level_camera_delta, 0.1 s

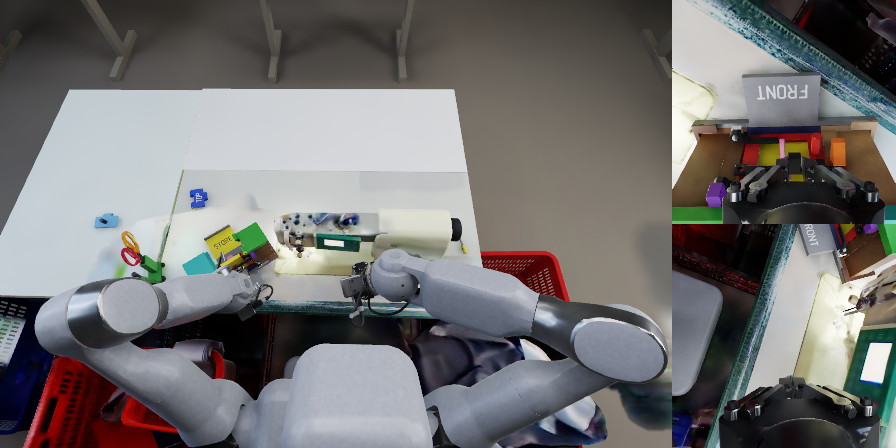R 28 963 285, -25 94 23, -28 -30 91, 0. L -339 1077 348, -26 87 42, -84 1 -54, 14. Camera 1171, -2 90 44, 100 2 0

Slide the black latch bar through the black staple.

R500500500500500500500 L496499498500499501486
